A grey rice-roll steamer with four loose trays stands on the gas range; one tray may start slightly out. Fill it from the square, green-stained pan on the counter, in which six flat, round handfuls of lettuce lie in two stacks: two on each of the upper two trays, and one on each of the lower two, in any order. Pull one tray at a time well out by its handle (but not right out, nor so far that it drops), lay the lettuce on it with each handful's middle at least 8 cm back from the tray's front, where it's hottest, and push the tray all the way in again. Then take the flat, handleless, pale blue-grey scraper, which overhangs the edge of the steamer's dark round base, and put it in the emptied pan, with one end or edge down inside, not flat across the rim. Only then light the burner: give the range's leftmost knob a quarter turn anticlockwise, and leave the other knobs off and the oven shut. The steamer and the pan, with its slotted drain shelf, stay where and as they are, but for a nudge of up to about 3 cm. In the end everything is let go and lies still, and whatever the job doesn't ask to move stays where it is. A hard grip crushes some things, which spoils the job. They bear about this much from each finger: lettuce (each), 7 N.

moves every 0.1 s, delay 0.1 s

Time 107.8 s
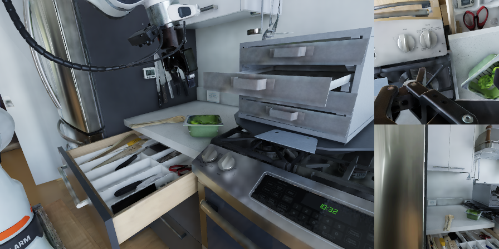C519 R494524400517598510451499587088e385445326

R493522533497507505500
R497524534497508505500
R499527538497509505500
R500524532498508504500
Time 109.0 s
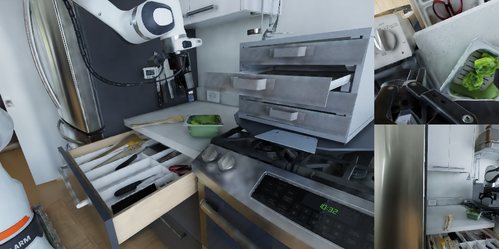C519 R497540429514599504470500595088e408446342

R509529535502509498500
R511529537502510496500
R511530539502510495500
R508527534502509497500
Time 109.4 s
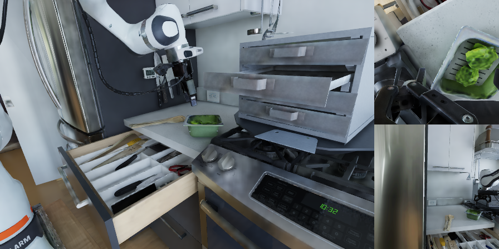C519 R501547439519598503478501598088e416449347

R506525532502508497500
R506522527502508497500
R506520524502507497500
R504518521502506497500
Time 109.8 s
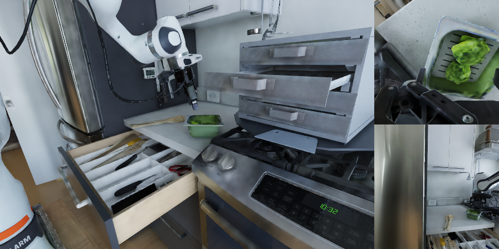C519 R504553448524597503486501599088e423453353

R503516517501505498500
R502514514501504498500
R502513512501504499500
R501512510501504499500
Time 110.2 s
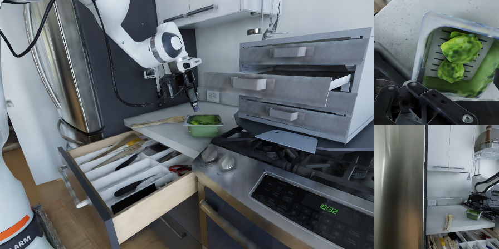C519 R505556452527596502490501599088e426455356

R501512509501503499500
R500512509501503499500
R499511508
R498509505
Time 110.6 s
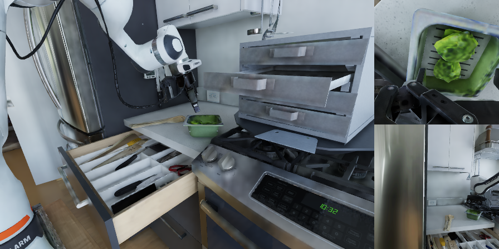C519 R506557455529596502493501600088e428456358

R498508503
R498507501
R497507501
R496507501
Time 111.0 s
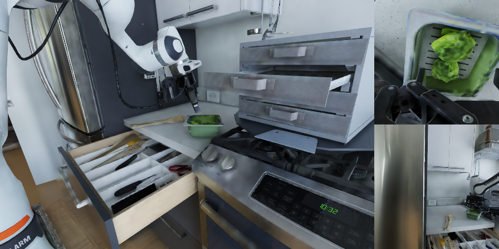C519 R506558456529596502493500600088e429457359

R496506501
R497505500
R498503499
R499501498
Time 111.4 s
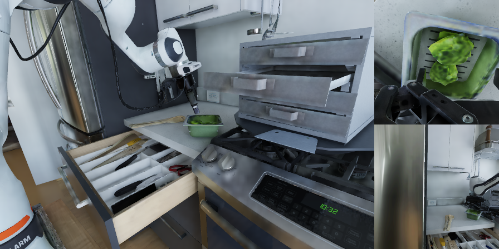C519 R506559457528596502494500600088e429457359

R499500497
R499499497
R499499498
R499499498
R499498498
R499498498
R499498498
R499498498
R499498498
R500498499
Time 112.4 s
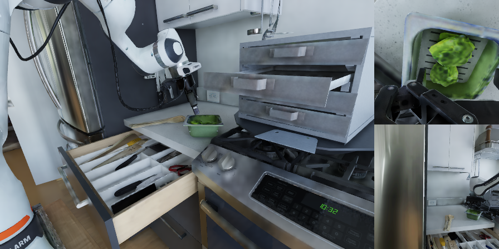C519 R506560456529596502494500600088e429457359

R500499499
hold
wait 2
R500510501500500500492
R500517501500500500492
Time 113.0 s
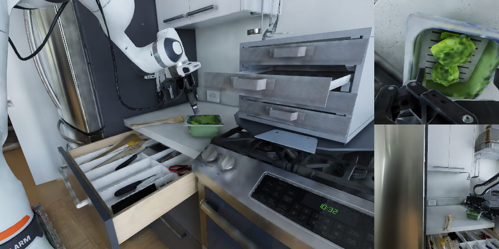C519 R505559456529596502494500600086e429457359

R500521501500500500494
R501522503
R502521505
R502518506
